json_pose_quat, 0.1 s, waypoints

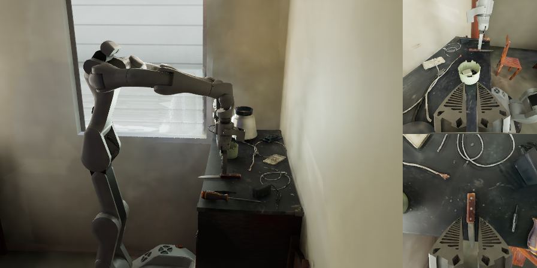R 566 -156 47, 0 0 -100, 12 -99 0, 45. L 556 214 91, 17 -75 -64, -97 -22 0, 32. Camera 614 -1771 814, -9 94 -34, 100 10 0
{"right": {"position": [0.566, -0.156, 0.047], "rotation": [0.000, 0.998, 0.061, -0.001], "gripper": 0.045}, "left": {"position": [0.556, 0.214, 0.091], "rotation": [0.265, 0.708, -0.564, 0.331], "gripper": 0.032}}

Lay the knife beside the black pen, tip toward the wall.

{"right": {"position": [0.566, -0.154, 0.047], "rotation": [0.000, 0.998, 0.058, 0.003], "gripper": 0.047}, "left": {"position": [0.556, 0.215, 0.090], "rotation": [0.262, 0.709, -0.566, 0.331], "gripper": 0.033}}
